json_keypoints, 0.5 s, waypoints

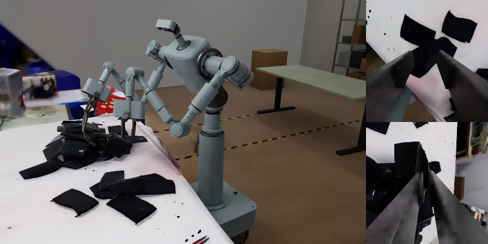R 657 -322 319, 59 16 -79, 81 -15 57, 9. L 599 160 311, 18 16 -97, 68 -74 0, 44. Base. Head 0 66. Camera 1134 1533 912, -49 -80 -34, -85 53 0
{"right": {"points": [586.2, -340.9, 413.8, 645.3, -319.5, 310.6, 668.6, -323.9, 327.1]}, "left": {"points": [578.1, 141.4, 427.1, 620.8, 136.9, 310.6, 577.7, 183.9, 310.4]}, "base": [0.0, 0.0, 0.000], "head": [0.001, 1.152]}

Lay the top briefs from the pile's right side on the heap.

{"right": {"points": [536.5, -504.5, 460.9, 617.4, -494.1, 372.3, 630.9, -493.4, 387.0]}, "left": {"points": [578.2, 141.0, 427.1, 621.1, 136.3, 310.6, 577.7, 183.7, 310.4]}, "base": [0.0, 0.0, -0.002], "head": [0.000, 1.150]}
